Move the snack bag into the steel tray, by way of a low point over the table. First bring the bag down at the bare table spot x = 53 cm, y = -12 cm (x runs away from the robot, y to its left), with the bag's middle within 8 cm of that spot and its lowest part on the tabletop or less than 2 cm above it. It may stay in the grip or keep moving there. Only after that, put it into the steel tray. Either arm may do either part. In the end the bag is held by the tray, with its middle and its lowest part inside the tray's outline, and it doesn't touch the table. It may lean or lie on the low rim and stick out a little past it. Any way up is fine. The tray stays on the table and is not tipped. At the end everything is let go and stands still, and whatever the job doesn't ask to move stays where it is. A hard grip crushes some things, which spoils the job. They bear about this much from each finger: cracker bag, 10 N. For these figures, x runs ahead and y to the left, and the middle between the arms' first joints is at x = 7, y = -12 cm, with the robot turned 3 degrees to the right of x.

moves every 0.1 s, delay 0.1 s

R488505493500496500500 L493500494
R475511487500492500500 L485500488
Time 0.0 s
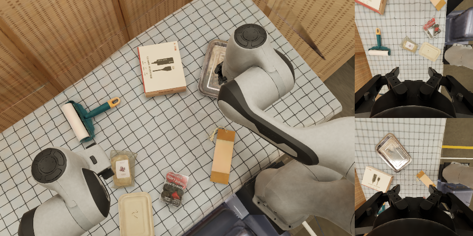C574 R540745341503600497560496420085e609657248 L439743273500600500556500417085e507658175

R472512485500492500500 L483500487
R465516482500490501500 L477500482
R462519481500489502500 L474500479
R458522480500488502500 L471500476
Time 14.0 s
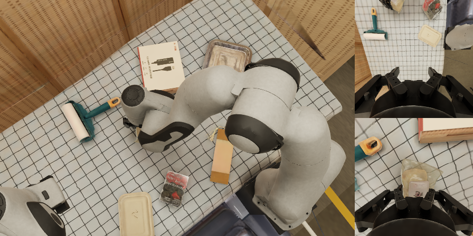C574 R470813335501600499599500512060e547668308 L414743253500600500556500417085e505657177

R548463525
R551464523
R551471518
R552479516
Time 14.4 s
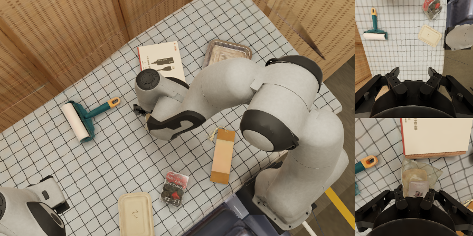C574 R480805345498600500599502512060e555663307 L414743253500600500556500417085e505657177

R552486516
R552490518
R541492511
R540493513
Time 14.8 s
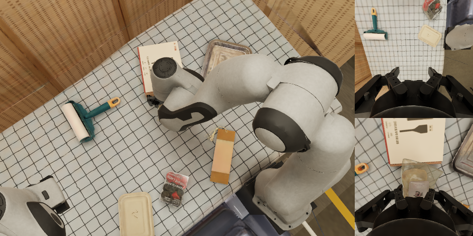C574 R492803353499600500599501512060e561660306 L414743253500600500556500417085e505657177

R541493515
R545494519
R538494515
R539494516
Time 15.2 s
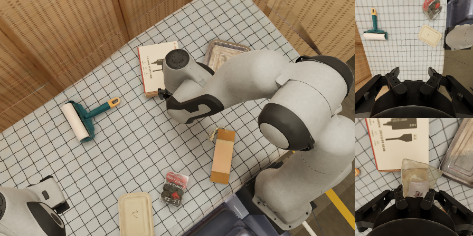C574 R502803359500600499599500513060e565659306 L414743253500600500556500417085e505657177

R540494516
R544494519
R536494514
R537494515
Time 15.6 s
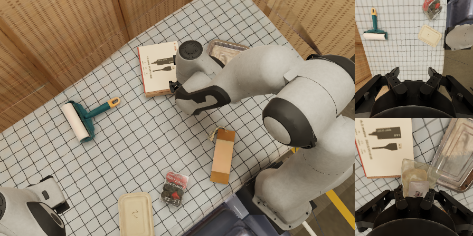C574 R512803366500600499599500513060e568659307 L414743253500600500556500417085e505657177

R538494516
R542494519
R535495514
R536495515
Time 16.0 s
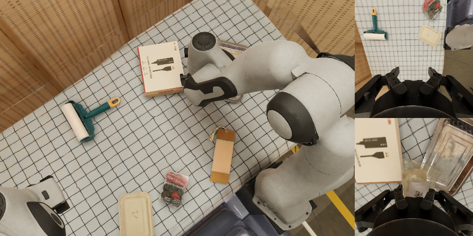C574 R522803373500600499599500513060e571658308 L414743253500600500556500417085e505657177

R537495515
R540495519
R533495514
R534496516
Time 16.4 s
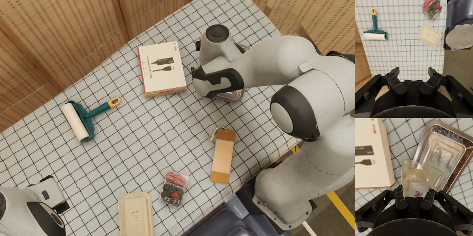C574 R532803379500600499599500513060e573658310 L414743253500600500556500417085e505657177

R534496518
R537497521
R536505523
R532511521
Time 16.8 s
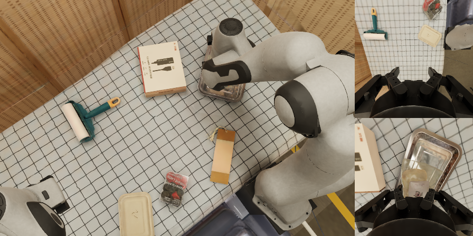C574 R542803385500600499599500513060e576659312 L414743253500600500556500417085e505657177

R525517517
R515515511
R508517508
R505516506
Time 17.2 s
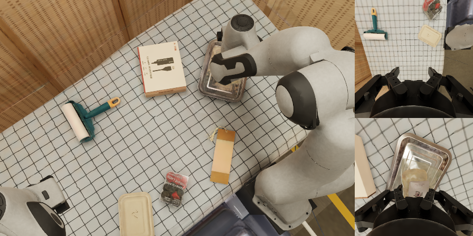C574 R548807389500600499599500512060e577660315 L414743253500600500556500417085e505657177

R504516505
R505515504
R505513504
R505509504
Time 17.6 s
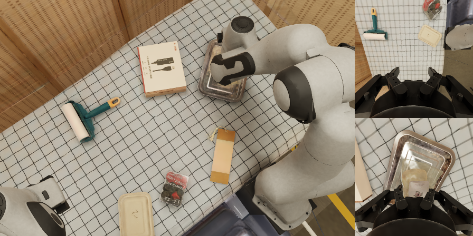C574 R548811390500600499599500512060e577663319 L414743253500600500556500417085e505657177

R504508504
R503508503
R503510502
R503509502
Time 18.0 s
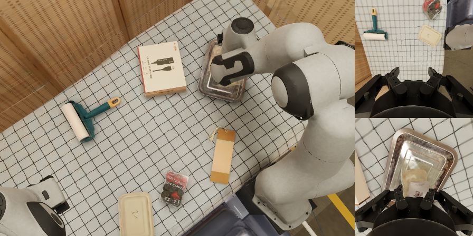C574 R548813390499600499599501512060e576664321 L414743253500600500556500417085e505657177

R504506502501498499525
R504503502501498499525
R503501503501498499521
R503501502501498499513
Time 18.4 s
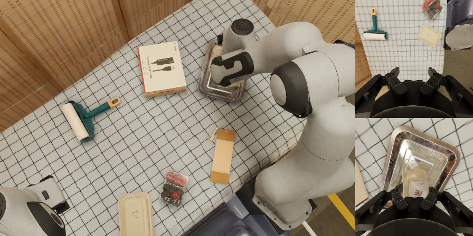C574 R549814390499600499599501512081e576665322 L414743253500600500556500417085e505657177

R503501501
R502501500
R501501500
R500501499
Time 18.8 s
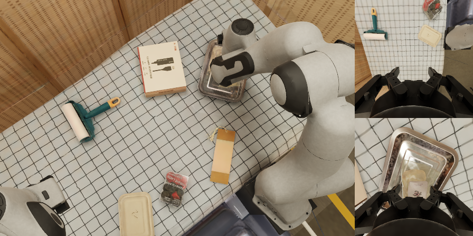C574 R549814391500600499599500513085e576665322 L414743253500600500556500417085e505657177

hold
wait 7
R501489499
R501478499
R501460499
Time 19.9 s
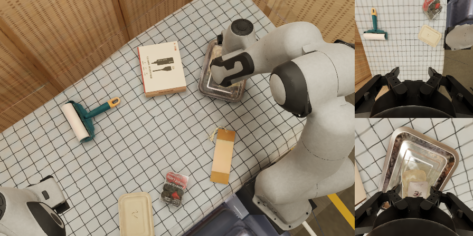C574 R549814391500600500599500514085e576664320 L414743253500600500556500417085e505657177

R501444498
R501432494
R501427492
R501432490
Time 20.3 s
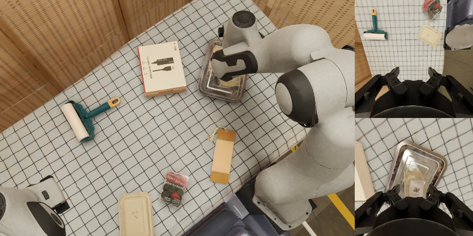C574 R549800393501600502599499513085e578659312 L414743253500600500556500417085e505657177

R502440489
R502460488497499501500
R502477488497499501500
R501490489497499501500
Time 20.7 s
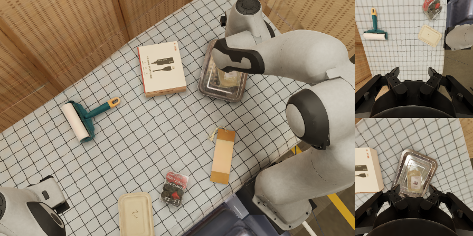C574 R549785393501600503599498513085e580654303 L414743253500600500556500417085e505657177

R501497489496499502500
R501498489496499502500
R501497490497499501500
R501496493
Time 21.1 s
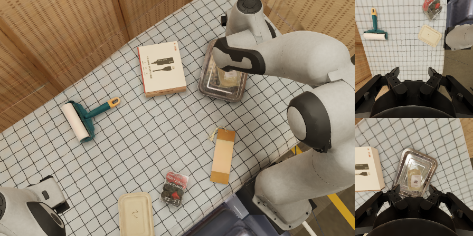C574 R549786392500600501599500514085e580654301 L414743253500600500556500417085e505657177

R501495495
R501496497
R501497498
hold
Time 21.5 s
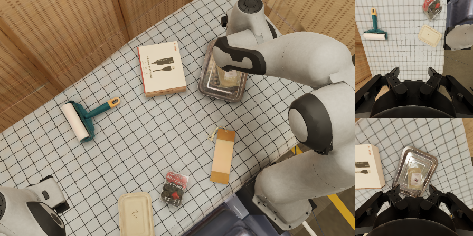C574 R549784391500600500599500514085e581654300 L414743253500600500556500417085e505657177

hold
hold
hold
hold
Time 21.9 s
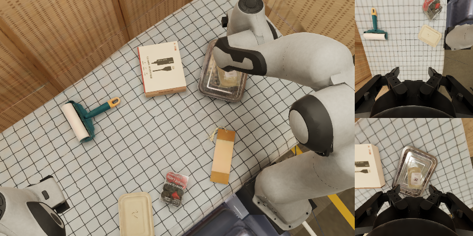C574 R550784390500600500599500514085e581653300 L414743253500600500556500417085e505657177

hold
hold
hold
hold
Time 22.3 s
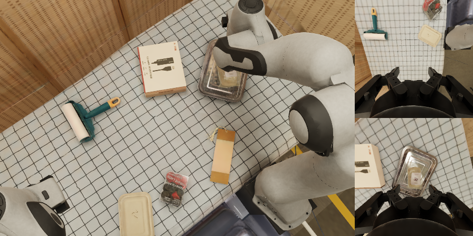C574 R550784390500600500599500514085e581653300 L414743253500600500556500417085e505657177

hold
hold
hold
hold
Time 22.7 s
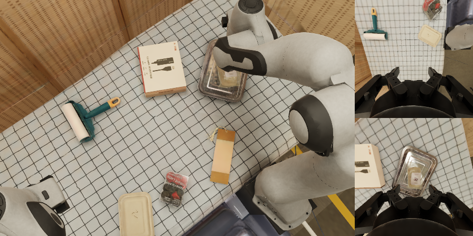C574 R550784390500600500599500514085e581653300 L414743253500600500556500417085e505657177

hold
hold
hold
hold
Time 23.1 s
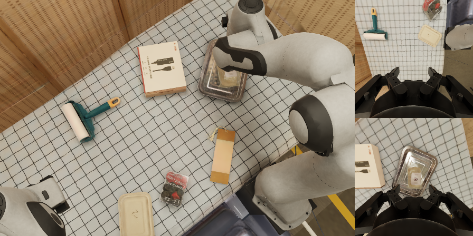C574 R550784390500600500599500514085e581653300 L414743253500600500556500417085e505657177

done
